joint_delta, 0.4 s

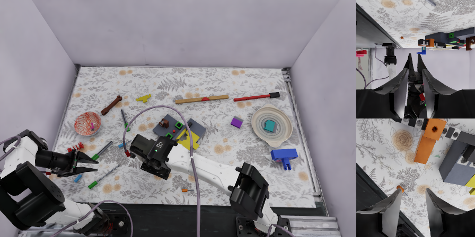R joints 63 121 105 -65 1 -6, 191 63 101, 10 13 -99, 93 -35 4, 36. L joints 41 96 62 -85 29 -42, 187 332 131, 1 -64 -77, 100 2 0, 23. Camera -5 10 909, 46 2 -89, 2 -100 0

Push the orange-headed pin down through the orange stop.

R541448380508488376499 L500500500500500500501
